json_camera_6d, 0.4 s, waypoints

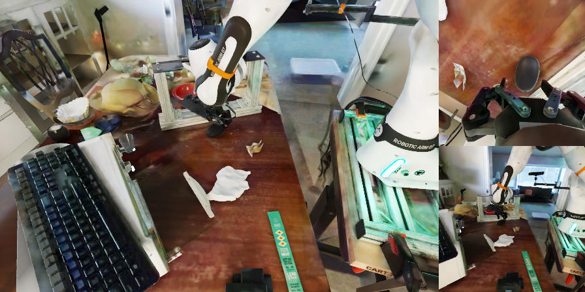R -5 -89 894, 15 61 78, -73 -45 50, 84. Camera 610, 0 -71 -70
{"arm": {"position": [-0.005, -0.089, 0.894], "rotation": [-0.661, 0.647, -0.381, -0.735, -0.454, 0.504], "gripper": 0.084}}

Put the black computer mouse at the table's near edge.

{"arm": {"position": [-0.013, -0.076, 0.919], "rotation": [-0.673, 0.631, -0.385, -0.728, -0.477, 0.492], "gripper": 0.084}}
